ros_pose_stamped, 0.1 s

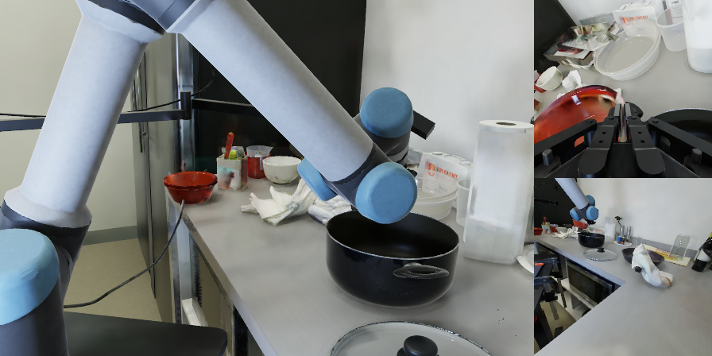R 642 -291 197, 83 15 -55, -13 -89 -44, 4. Camera -318 -477 455, 87 41 -27, 43 -90 0
pose: {position: {x: 0.6423, y: -0.2906, z: 0.1967}, orientation: {x: -0.864, y: 0.164, z: -0.445, w: 0.170}}
gripper: {position: 0.0037}

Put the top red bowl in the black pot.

pose: {position: {x: 0.5573, y: -0.3467, z: 0.1981}, orientation: {x: -0.855, y: 0.238, z: -0.433, w: 0.158}}
gripper: {position: 0.0003}
